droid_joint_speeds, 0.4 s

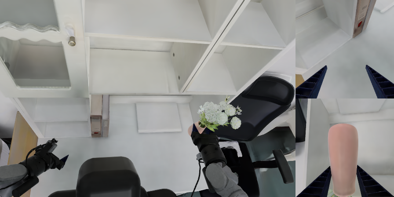R joints -73 -147 100 -136 46 12 -119, 346 -489 375, 87 -11 -49, 12 99 -2, 53. L joints -55 94 -93 -137 -20 25 -3, 330 183 145, 59 -49 -64, -65 -76 -1, 89. Camera 3 3 1257, 48 -24 -84, -12 -97 21

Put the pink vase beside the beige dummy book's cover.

[0.06, 0.62, 0.70, 0.12, 1.29, 0.71, 0.65, 0.89, 0.00, 0.00, 0.00, 0.00, 0.00, 0.00, 0.00, 0.14]
